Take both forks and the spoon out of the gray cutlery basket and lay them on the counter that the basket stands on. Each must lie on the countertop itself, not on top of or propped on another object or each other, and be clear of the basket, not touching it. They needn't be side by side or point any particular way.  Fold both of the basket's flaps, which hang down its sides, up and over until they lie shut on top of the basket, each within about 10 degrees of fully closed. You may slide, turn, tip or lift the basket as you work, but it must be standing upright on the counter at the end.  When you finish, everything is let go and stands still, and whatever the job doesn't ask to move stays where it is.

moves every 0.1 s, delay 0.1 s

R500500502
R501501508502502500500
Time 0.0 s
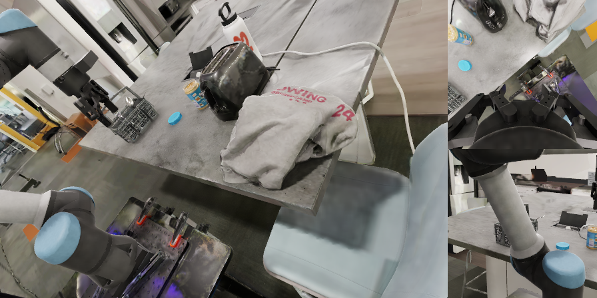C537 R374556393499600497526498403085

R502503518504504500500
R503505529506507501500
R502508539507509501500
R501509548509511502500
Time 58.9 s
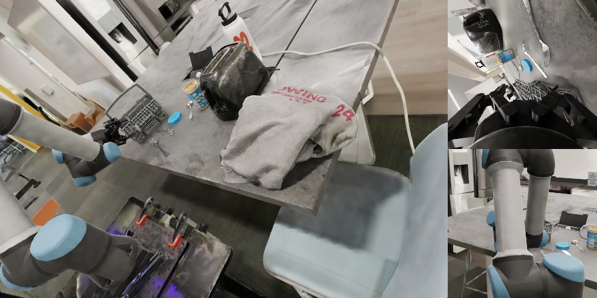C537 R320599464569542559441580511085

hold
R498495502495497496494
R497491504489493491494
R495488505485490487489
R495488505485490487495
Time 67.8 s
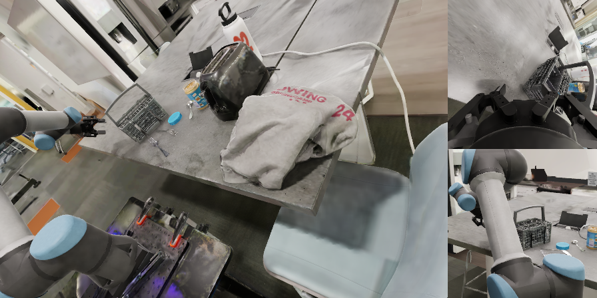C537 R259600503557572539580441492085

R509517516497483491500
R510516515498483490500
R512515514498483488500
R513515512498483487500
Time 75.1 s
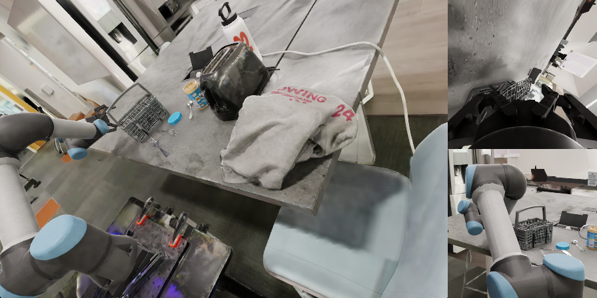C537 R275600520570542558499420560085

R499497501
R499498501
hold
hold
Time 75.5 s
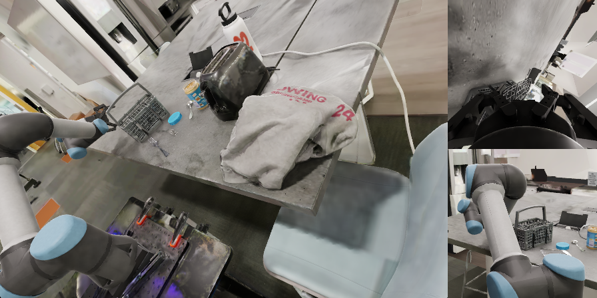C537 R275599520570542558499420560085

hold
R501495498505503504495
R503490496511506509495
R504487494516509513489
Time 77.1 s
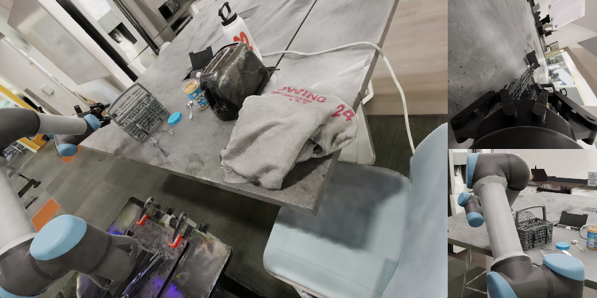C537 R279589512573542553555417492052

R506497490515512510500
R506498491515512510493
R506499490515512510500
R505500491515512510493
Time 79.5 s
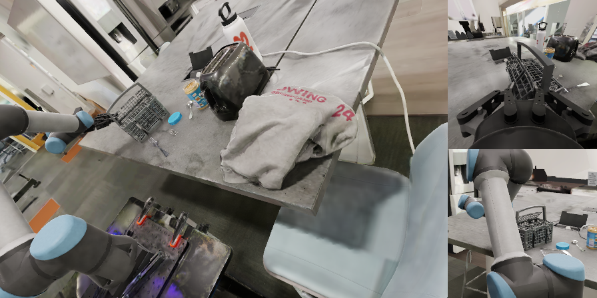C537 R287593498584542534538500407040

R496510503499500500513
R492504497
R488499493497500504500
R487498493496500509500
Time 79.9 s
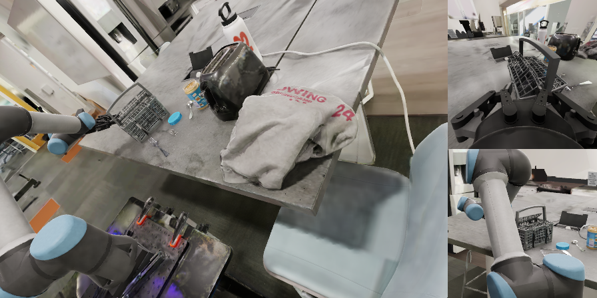C537 R284596498584543534538500407054

R487496494496500512500
R487496494496500511514
R487494494496500509514
R488495495497500508514
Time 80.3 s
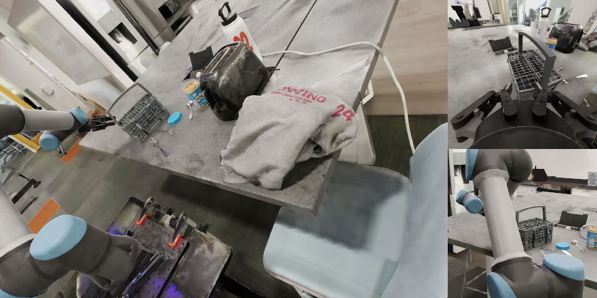C537 R280594496577555531538500407060

R489495495497500508500
R491496497498500506500
R490493496497500508512
R489492496497500509512
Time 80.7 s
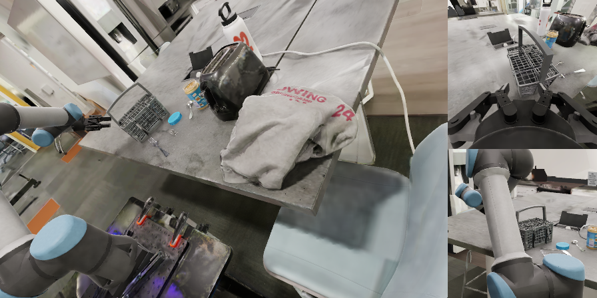C537 R276593494572564529538500407068

R487489496496500512512
R491493498497500508500
R493491498496500509505
R494490497495500511505
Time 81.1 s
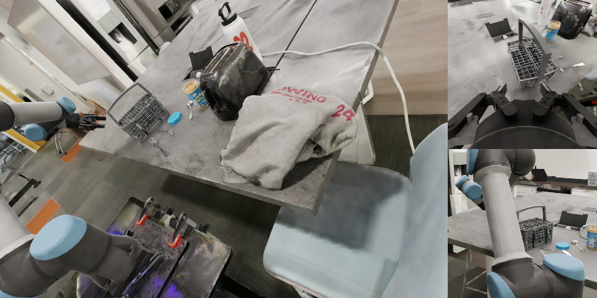C537 R272590493564572526538500407080

R494488497495500512505
R497493499498500507500
R500497500
hold
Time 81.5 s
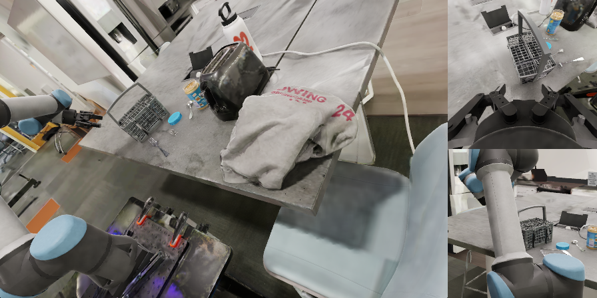C537 R270587492556580523538500407085

hold
hold
hold
hold
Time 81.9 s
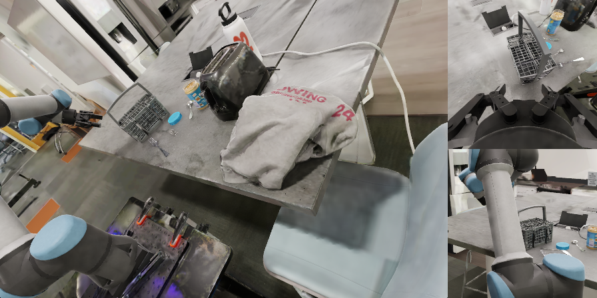C537 R270587492556580523538500407085

hold
hold
hold
hold
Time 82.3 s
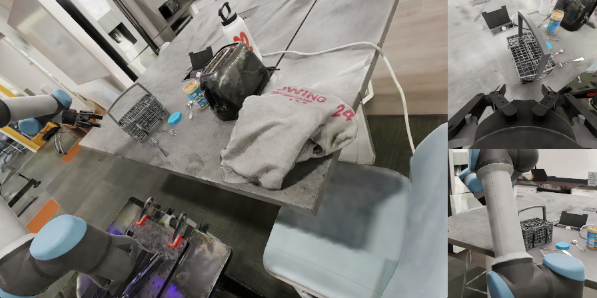C537 R271587492556580523538500407085

hold
hold
hold
hold
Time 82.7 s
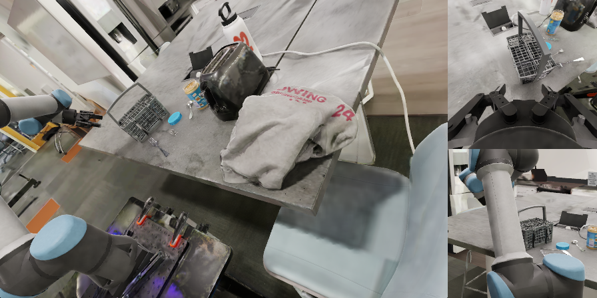C537 R271587492556580523538500407085

done
